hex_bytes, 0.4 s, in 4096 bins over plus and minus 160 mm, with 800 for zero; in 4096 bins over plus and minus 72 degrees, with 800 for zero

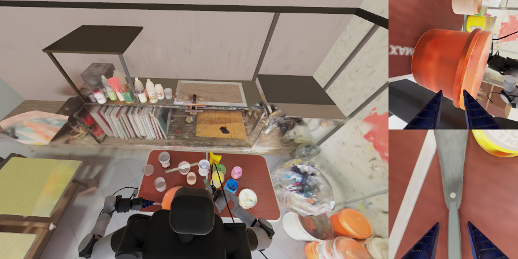R 186 1325 316, -10 96 24, 93 0 37, 41. L -299 1187 269, 87 43 22, 39 -89 22, 31. Camera 1349, 1 77 63, 100 -1 0

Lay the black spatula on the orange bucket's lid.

8098068407FF7FD804FFFDA06B67F6B299637C8B59
